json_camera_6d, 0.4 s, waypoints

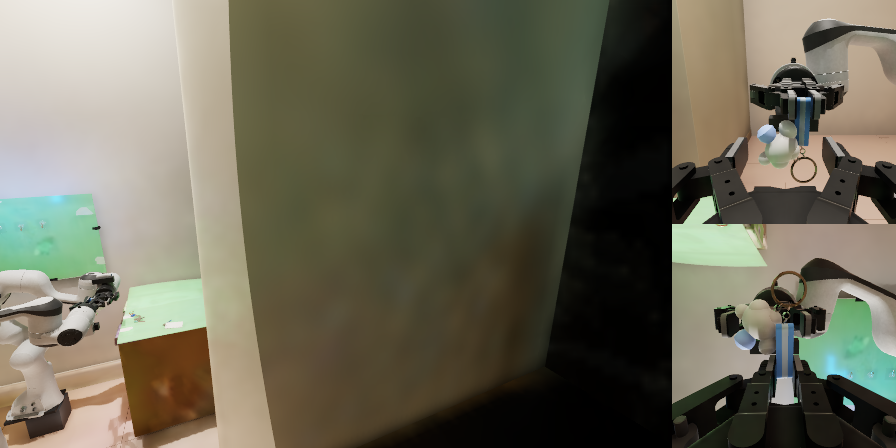R -1119 349 1475, -42 -21 88, -91 11 -41, 14. L -1116 377 1516, 42 21 -89, -91 10 -40, 65. Camera 1476, 0 -97 -24
{"right": {"position": [-1.119, 0.349, 1.475], "rotation": [0.009, 0.971, 0.237, -0.907, 0.107, -0.406], "gripper": 0.014}, "left": {"position": [-1.116, 0.377, 1.516], "rotation": [0.000, -0.973, -0.232, -0.910, 0.096, -0.404], "gripper": 0.065}}

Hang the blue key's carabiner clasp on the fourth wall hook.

{"right": {"position": [-1.108, 0.357, 1.473], "rotation": [0.106, 0.980, 0.166, -0.877, 0.171, -0.449], "gripper": 0.000}, "left": {"position": [-1.116, 0.379, 1.573], "rotation": [0.052, -0.867, -0.496, -0.938, 0.128, -0.322], "gripper": 0.064}}
